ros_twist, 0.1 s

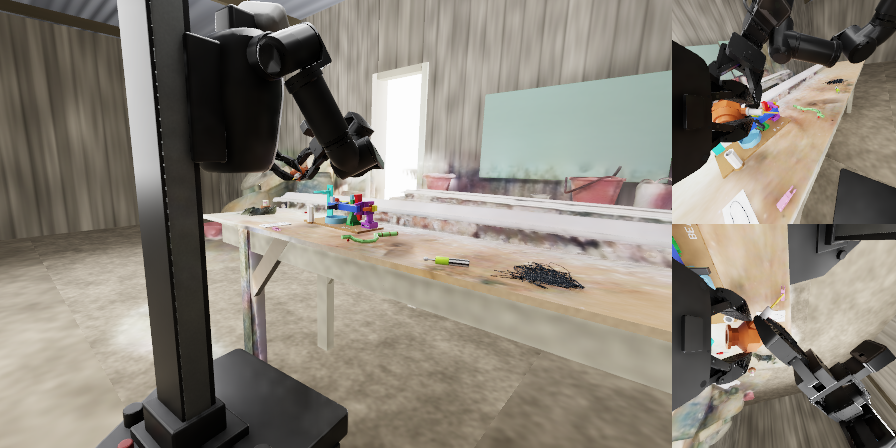R 367 114 213, -8 74 -67, 25 66 71, 58. L 329 88 211, 47 -73 -49, -10 51 -85, 27. Camera -577 -840 258, 76 62 -18, 63 -77 0

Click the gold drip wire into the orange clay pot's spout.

right_twist: {linear: {x: 0.000, y: 0.000, z: 0.000}, angular: {x: 0.00, y: 0.00, z: 0.00}}
right_gripper: {position: 0.044}
left_twist: {linear: {x: -0.003, y: -0.003, z: 0.003}, angular: {x: 0.00, y: 0.00, z: 0.00}}
left_gripper: {position: 0.029}
